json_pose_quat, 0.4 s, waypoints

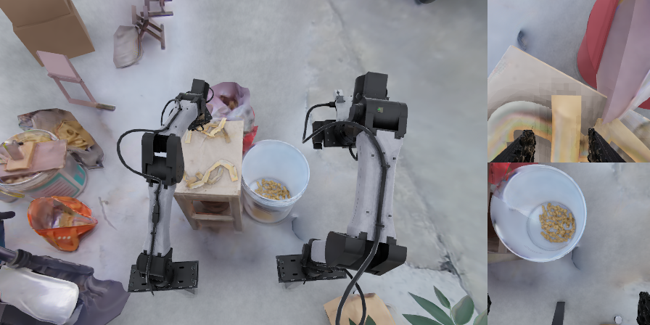R 275 -273 301, 45 2 -89, -2 -100 -3, 94. L 570 138 44, 43 13 -89, 45 -89 9, 35. Camera -126 -10 874, 51 -3 -86, -6 -100 0
{"right": {"position": [0.275, -0.273, 0.301], "rotation": [0.015, -0.973, 0.013, -0.232], "gripper": 0.094}, "left": {"position": [0.570, 0.138, 0.044], "rotation": [0.012, -0.944, -0.236, -0.229], "gripper": 0.035}}

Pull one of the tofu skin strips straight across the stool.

{"left": {"position": [0.575, 0.137, 0.018], "rotation": [0.007, -0.942, -0.237, -0.236], "gripper": 0.034}}
